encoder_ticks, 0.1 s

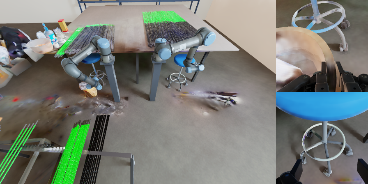R joints -175 -163 -108 7 134 -82, 93 -819 -283, 70 -2 -72, -3 -100 0, 88. L joints 36 -199 -100 -4 45 141, 138 654 -530, 79 11 -61, 3 -99 -14, 18. Camera -1160 -15 759, 65 -2 -76, -4 -100 0
55,189,822,2128,3574,1115,88,2459,-214,914,2007,2565,3653,18

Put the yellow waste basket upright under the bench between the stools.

55,189,822,2128,3574,1115,88,2497,-201,886,1909,2659,3821,0
